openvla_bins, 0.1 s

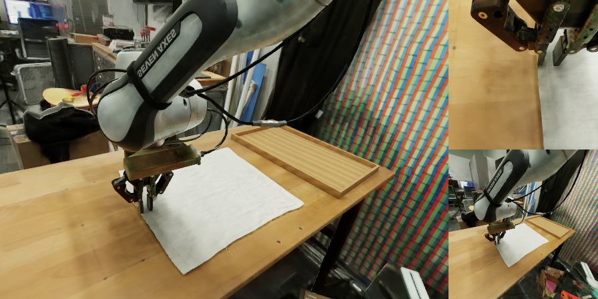R -186 132 599, -11 89 44, 81 -18 56, 15. Camera 419, 11 -89 -44

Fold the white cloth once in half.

128 128 128 128 128 128 0
